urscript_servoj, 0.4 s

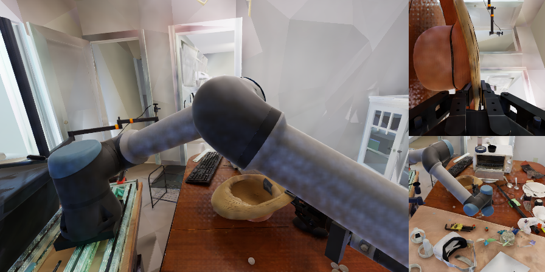R joints -219 -22 51 -29 -56 91, 586 -125 164, -28 96 0, 2 0 100, 11. Camera 230 -480 492, 23 93 -27, 97 -26 -5
servoj([-3.8270, -0.3815, 0.8927, -0.5046, -0.9688, 1.5842])
rq_move(223)

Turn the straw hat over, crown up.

servoj([-3.8253, -0.3928, 0.8961, -0.4978, -0.9675, 1.5841])
rq_move(255)
